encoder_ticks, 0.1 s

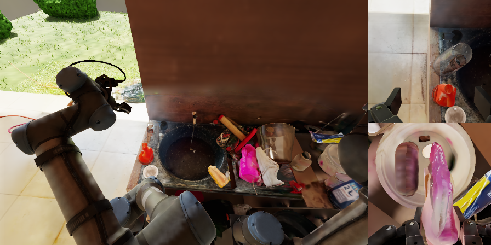R joints -139 -129 -51 -84 96 -188, 439 -962 256, 16 -2 -99, 66 75 9, 40. L joints -44 -54 -110 -85 69 40, 378 365 421, 48 -2 -88, 1 -100 3, 87. Camera -121 25 931, 67 4 -74, 8 -100 2
465,585,1463,1096,3141,-89,40,1545,1429,792,1083,2836,2505,87

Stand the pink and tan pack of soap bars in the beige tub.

466,584,1400,1162,3139,-88,0,1545,1429,792,1083,2836,2505,88
